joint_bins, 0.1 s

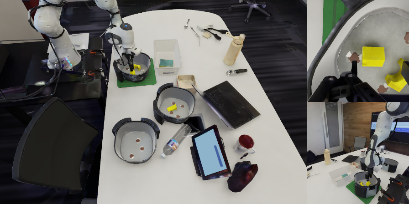R joints -1 32 -1 -147 16 178 -24, 406 -35 102, -2 0 -100, -10 100 0, 65. Camera 443 -1034 1120, 7 55 -83, 99 -13 0

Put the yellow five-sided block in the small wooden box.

126 132 130 130 128 131 128 190
